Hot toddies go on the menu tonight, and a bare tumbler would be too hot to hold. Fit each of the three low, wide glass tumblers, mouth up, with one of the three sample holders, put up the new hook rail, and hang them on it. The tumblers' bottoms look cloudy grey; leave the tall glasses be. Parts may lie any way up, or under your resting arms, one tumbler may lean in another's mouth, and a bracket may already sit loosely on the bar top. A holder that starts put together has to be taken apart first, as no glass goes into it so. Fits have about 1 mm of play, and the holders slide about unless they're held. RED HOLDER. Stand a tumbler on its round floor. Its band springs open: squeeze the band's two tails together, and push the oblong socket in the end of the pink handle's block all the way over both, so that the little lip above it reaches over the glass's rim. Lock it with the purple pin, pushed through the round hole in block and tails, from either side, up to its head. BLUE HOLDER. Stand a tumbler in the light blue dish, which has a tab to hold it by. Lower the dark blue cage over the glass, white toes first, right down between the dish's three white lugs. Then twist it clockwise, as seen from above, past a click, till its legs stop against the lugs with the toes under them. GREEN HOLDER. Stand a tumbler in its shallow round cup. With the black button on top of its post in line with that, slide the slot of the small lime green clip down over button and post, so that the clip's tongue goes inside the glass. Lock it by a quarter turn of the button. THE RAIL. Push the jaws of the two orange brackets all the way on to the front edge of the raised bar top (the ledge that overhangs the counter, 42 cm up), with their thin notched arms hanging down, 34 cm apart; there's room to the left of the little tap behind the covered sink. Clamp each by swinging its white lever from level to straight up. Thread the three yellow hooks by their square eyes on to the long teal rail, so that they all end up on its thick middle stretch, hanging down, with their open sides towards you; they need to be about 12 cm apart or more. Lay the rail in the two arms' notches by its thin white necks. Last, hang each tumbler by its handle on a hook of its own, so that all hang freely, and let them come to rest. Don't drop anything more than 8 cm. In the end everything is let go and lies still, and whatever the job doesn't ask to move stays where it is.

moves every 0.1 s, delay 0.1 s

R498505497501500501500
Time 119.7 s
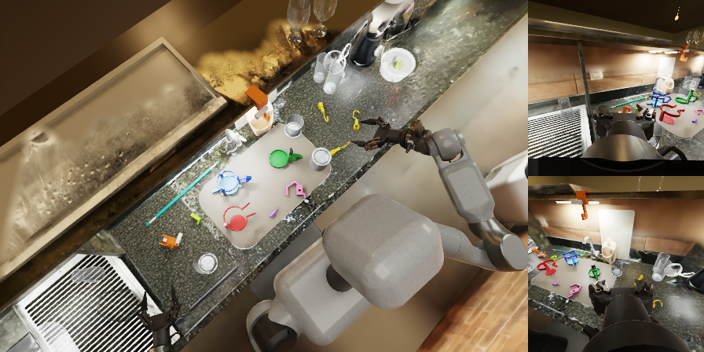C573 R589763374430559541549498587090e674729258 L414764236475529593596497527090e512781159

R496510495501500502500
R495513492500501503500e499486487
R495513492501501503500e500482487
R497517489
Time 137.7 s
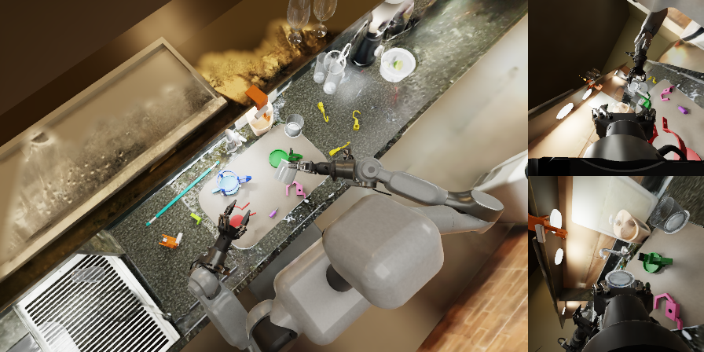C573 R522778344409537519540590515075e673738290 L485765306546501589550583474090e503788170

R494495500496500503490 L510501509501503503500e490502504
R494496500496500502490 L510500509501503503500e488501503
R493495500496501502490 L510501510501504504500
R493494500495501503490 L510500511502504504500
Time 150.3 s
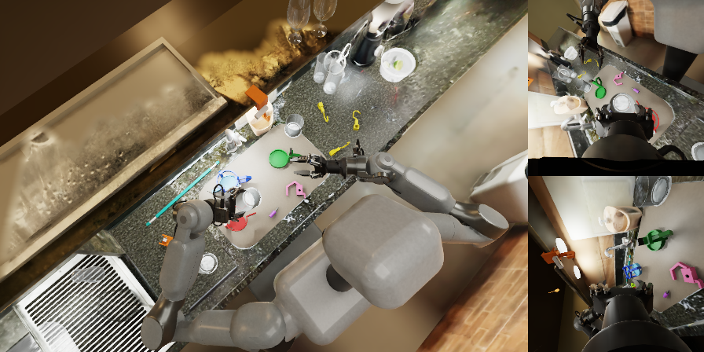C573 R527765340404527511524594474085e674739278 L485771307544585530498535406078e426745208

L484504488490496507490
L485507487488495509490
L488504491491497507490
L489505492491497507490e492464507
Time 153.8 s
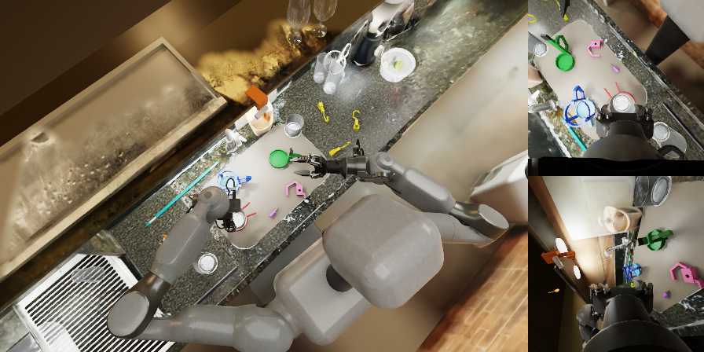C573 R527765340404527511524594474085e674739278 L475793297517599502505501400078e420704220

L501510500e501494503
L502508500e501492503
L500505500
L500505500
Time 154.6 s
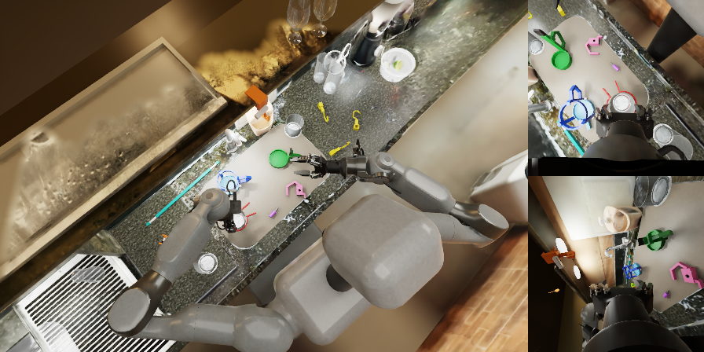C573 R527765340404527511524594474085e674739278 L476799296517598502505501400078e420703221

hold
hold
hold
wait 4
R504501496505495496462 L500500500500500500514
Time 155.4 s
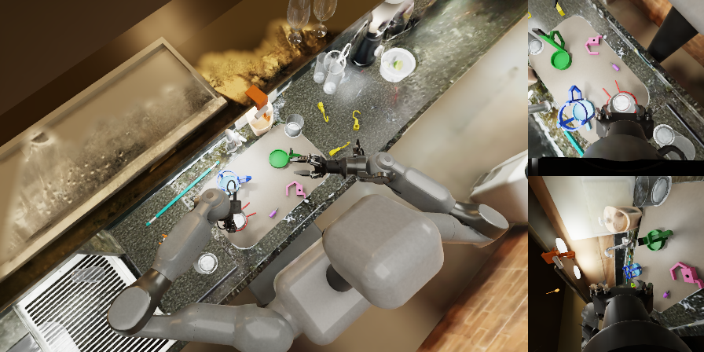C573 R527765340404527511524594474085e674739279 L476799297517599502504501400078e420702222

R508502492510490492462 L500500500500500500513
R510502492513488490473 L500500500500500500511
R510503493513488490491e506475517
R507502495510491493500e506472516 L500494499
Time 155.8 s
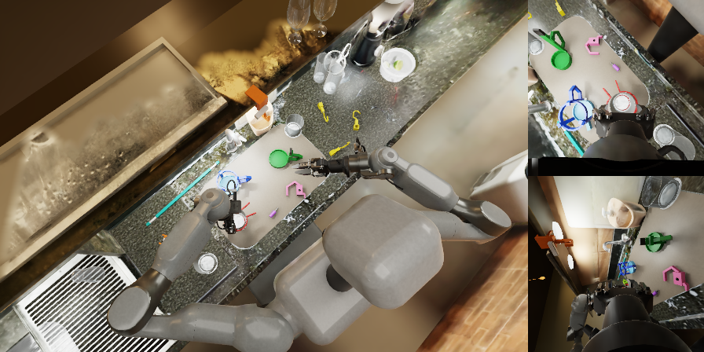C573 R530765336407537501537593494048e675735282 L476799297517599502504501400089e420701222

R506504495507494494500 L500488499
R505504496506495494500 L499485500e502486497
R504502495506494495500e502482509 L499486499e502486497
R503501496505495497500e503478509 L499490499
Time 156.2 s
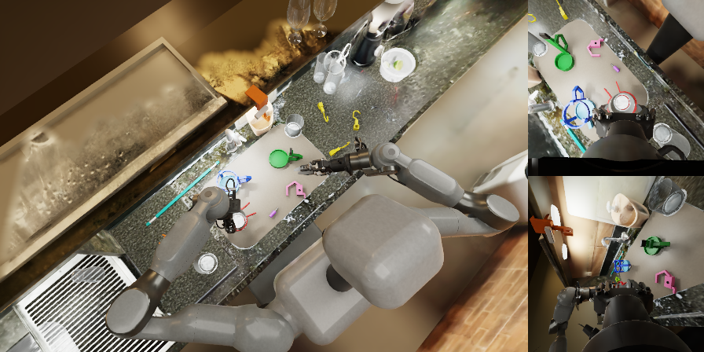C573 R532765334410544497543590506048e676728286 L475794297517598502505501400089e420699220

R505504494506494495500 L504491498502497496500
R507505493508492493500 L509490499504493493500
R506502494508492494500e501483509 L508491500504492493500
R506502495509491494500e501470512 L512496500504491492500
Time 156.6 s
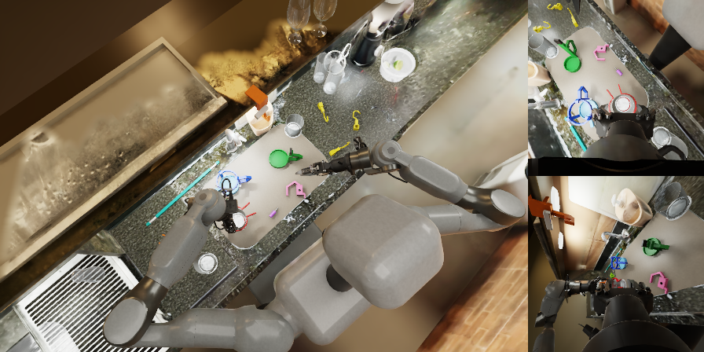C573 R534766332414550494548585519048e677721290 L478790298524597508512505401089e420699215

R508506492510489492500 L514499501505489490500
R506506493507492494500 L511501498503493493500
R506507493505494495500 L510501498501494495500e500501491
R506506494506494495500 L514500500501492495500e500499494
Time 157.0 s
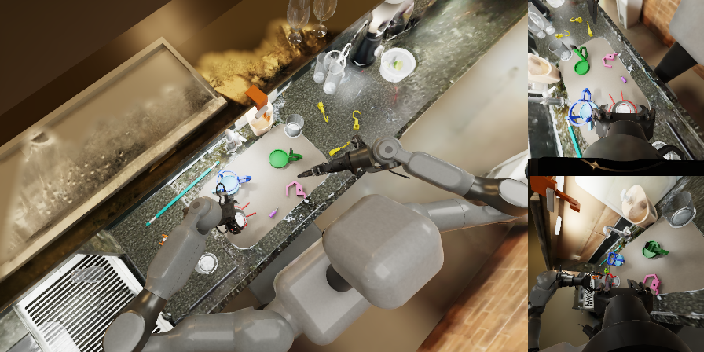C573 R536767330419557490552579534048e676709294 L483789299533593517525508404089e420703208

R506506494507493495500 L514501500501491495500
R505505494506493496500e496474507 L513501499500493495500
R505505495505494496500e496477507 L513501499499494497500
R504506496505495496500 L513501500499493498500
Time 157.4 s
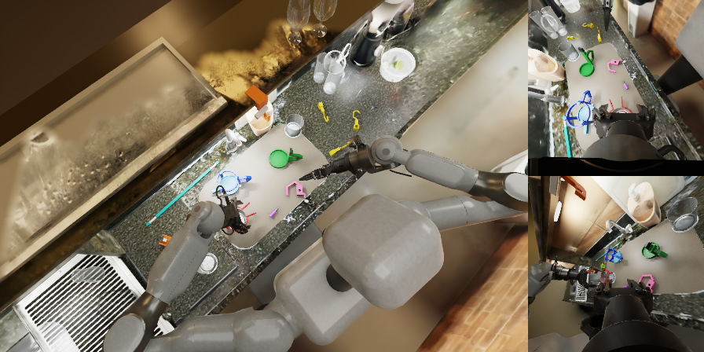C573 R538769328423563489552572546048e675700296 L487789300537591521537507407089e420703208

R504505497505494497500 L516501500498493497500e500495506
R503504497505494497500e496483505 L516501500498493497500e500491508
R505505497505495497500 L513501500498494499500
R504505497505495497500 L514502498498494499500
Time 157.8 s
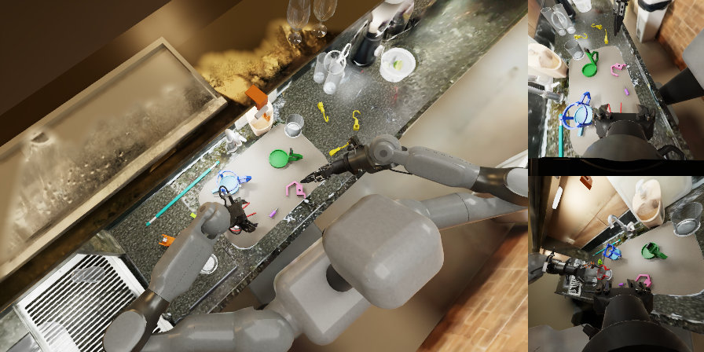C573 R539771327426566488551566555048e674695298 L493789301537590524547503412089e420701211

R504504497505494497500e496487504 L516503499498494499500
R504505498505494498500e495485505 L514503499497494500500e505469519
R504506498505495497500 L513503499497493500500e506471519
R504505498504495497500 L512503499498494500500
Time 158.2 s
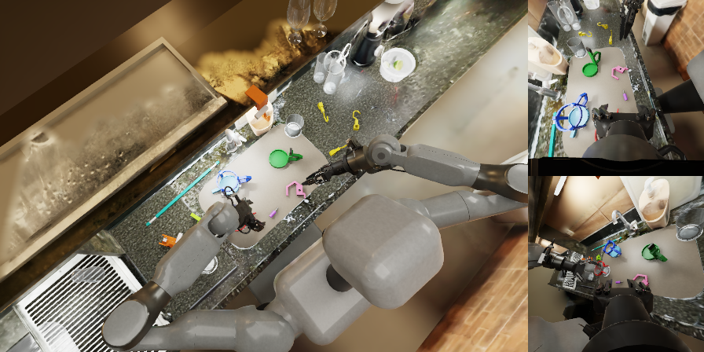C573 R540772326429570487548561563048e672691300 L499789302537590525557500418089e421694217

R503504498504495498500e495486504 L510508498498495501500
R503505499504495499500e494483503 L509512498498495501500e505488518
R505507499504495498500 L508514497498495501500
R504506499504496498500 L508513497498495502500
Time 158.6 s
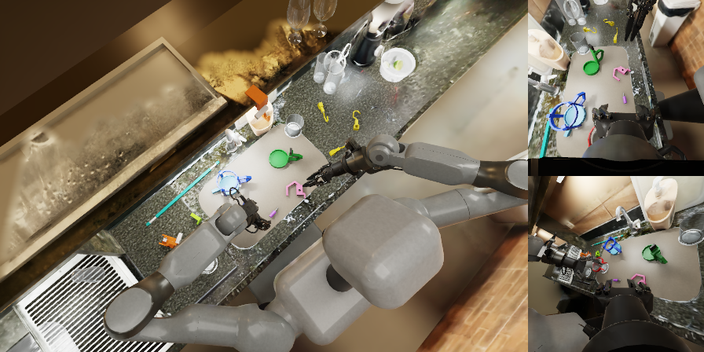C573 R541774325432572486544556570048e671686301 L503793303534590527563499423089e423689224

R503504499504496498500e494485503 L509514497497495502500e505493521
R502504497504495499500e492481504 L510513497497495501500e507490523
R504505499503497498500 L505508498498497501500
R504505499502497498500 L504509498499498501500
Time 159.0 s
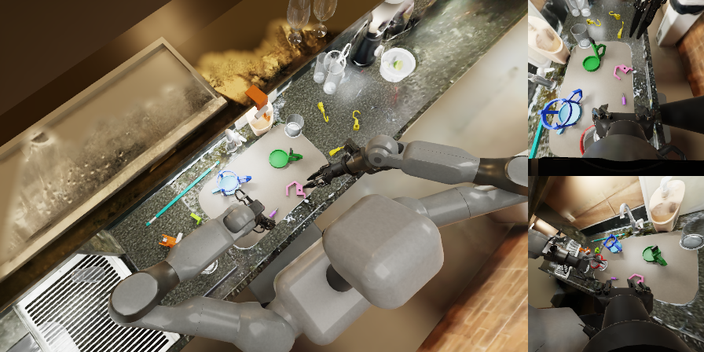C573 R542775324433573486541551576048e669682302 L506798302530592526569498427089e425687232

R503504500503496499500e492484504 L504513499499496502500e508490519
R502504499503496499500e490480505 L507515497498496502500e511487525
R505507500503497498500 L504514497498497503500
R504506500503496499500 L505515497498496502500
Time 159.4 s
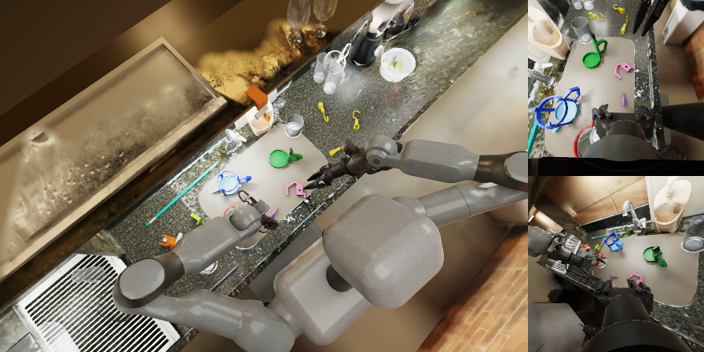C573 R542777324435575486537547580048e666677304 L507802303525593527573500432089e429684240

R503505499503496499500e491484505 L506515498498496501500e512492524
R502505500503496499500e488480506 L506515499499496501500e516487527
R505506500502497498500 L500512500499497503500
R505509499505493498500 L500507498
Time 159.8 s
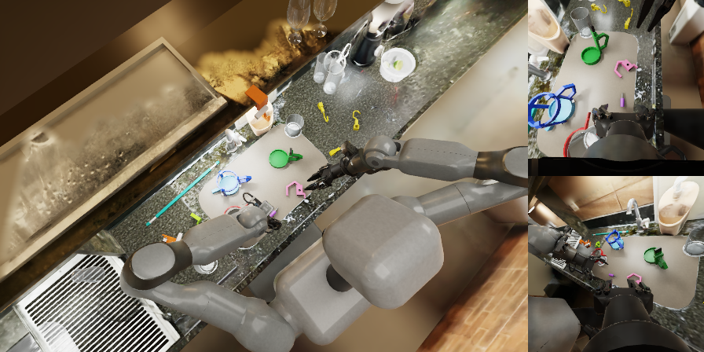C573 R543778324436575485532544584048e664673306 L510808303522594527577500436089e433681248

R505513500509488498500e492493510 L500502499e512484511
R502509500507491500500e490490510 Le515479511
R505511499506491499500 L497501499
R507514499509487498500 L499501498
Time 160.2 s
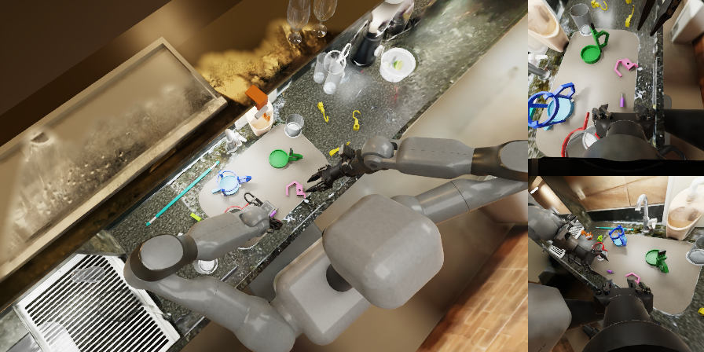C573 R545782323440578484519534592048e661671309 L509808303522594526577500436089e437677252

R503510500506491499500 Le507491505
R502510500506491500500e494498510 Le510488506
R504512500508487500500e493498512
R505511499505491498500
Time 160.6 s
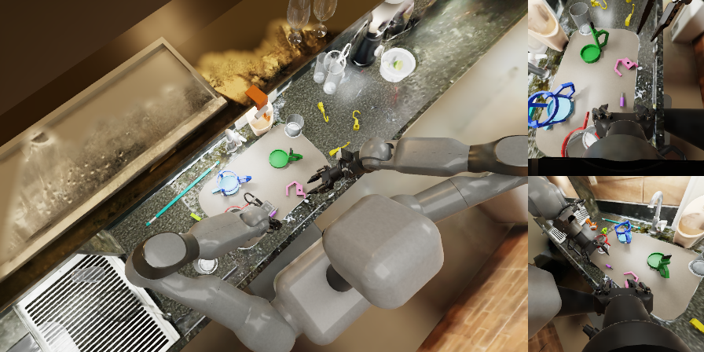C573 R546787323443580483503523597048e660672312 L509808303521594526577500436089e438675253

R503510500506491499500
R504513500509487499500
R503510499505490500500
R502509498505490500500 Le505494503
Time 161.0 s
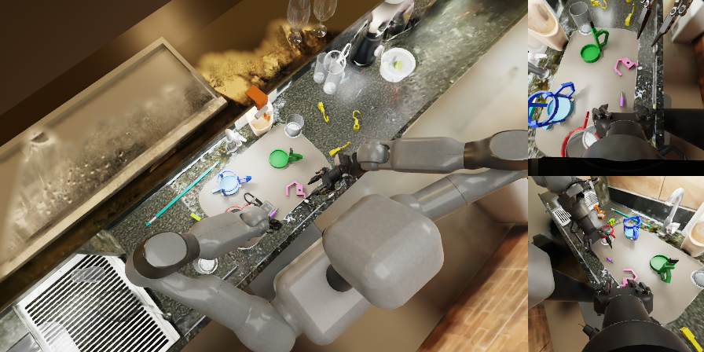C573 R547791322446582482489515598048e659673316 L509809302522594526577500436089e439675253

R504513501508487499500 Le505494503
R502510499505491500500
R502510499505490500500
R505513500508486499500
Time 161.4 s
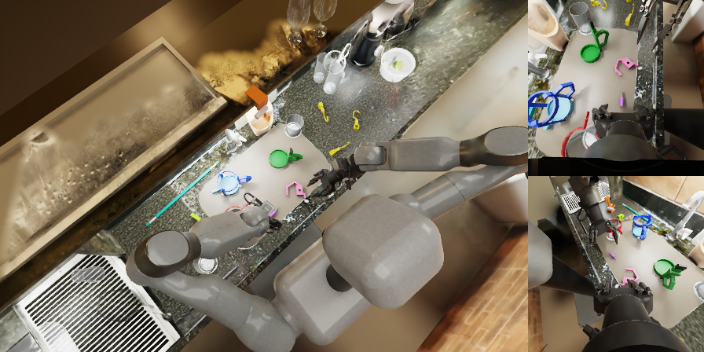C573 R549795322450584481473505596048e658675320 L509809303522594526577500436089e440674254

R502509500505491500500
R501509500504490500500
R503512502507485499500
R501512502508483499500
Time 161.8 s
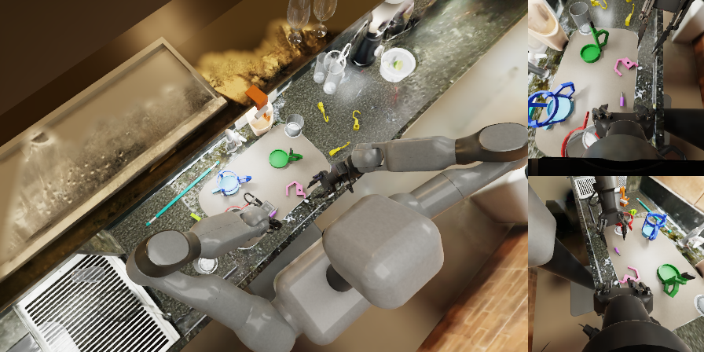C573 R550800322454587480455497589048e657679324 L510809302522594526577500436089e440673254

R499511502507483499500
R497510503506483498500
R496510505506483498500
R494508506506483498500
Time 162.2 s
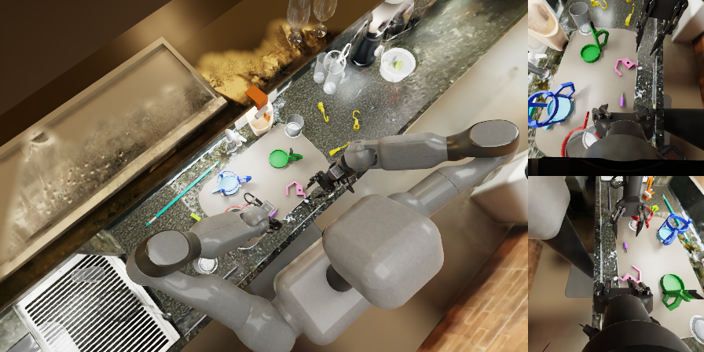C573 R551804323463590478433490573048e657690329 L510809302522594526577500436089e440673254

R494507506506483498500
R490504507505483498500
R489504508504483497500e499596507
R484502507503485499500
